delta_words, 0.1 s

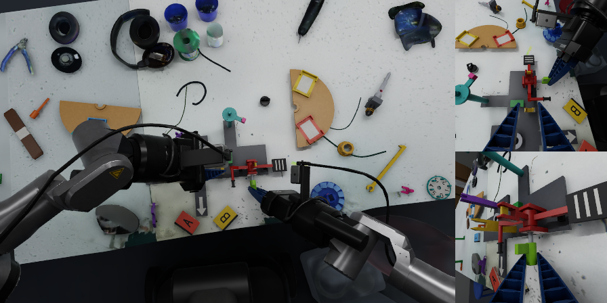R 69 821 37, -65 64 42, 72 69 6, 15. L -17 715 91, 70 71 6, 8 0 -100, 25. Camera 859, 0 99 17, 100 0 0

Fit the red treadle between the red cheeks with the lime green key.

R away 5 tipaway 0 close 15 L close 1
